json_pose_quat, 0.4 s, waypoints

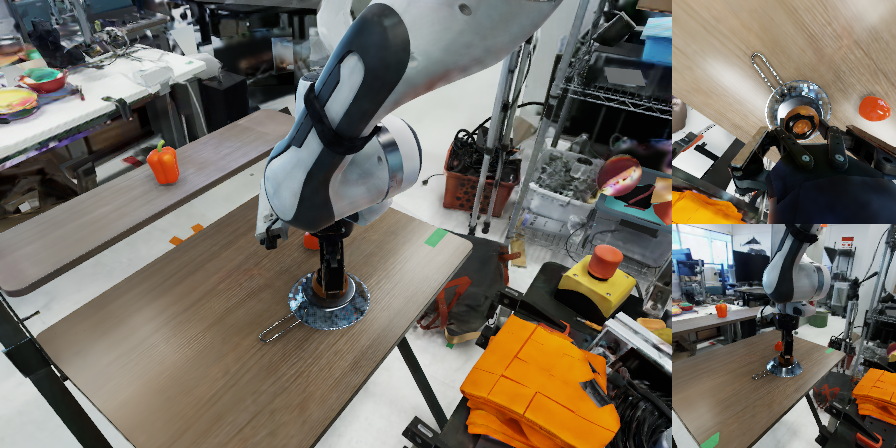R 601 0 41, 0 1 -100, 70 -71 -1, 61. Camera 254 406 586, 50 -60 -62, -77 -64 0
{"arm": {"position": [0.601, 0.000, 0.041], "rotation": [0.004, -0.925, -0.381, 0.001], "gripper": 0.061}}

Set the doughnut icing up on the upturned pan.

{"arm": {"position": [0.601, 0.001, 0.043], "rotation": [0.000, -0.923, -0.385, 0.000], "gripper": 0.080}}
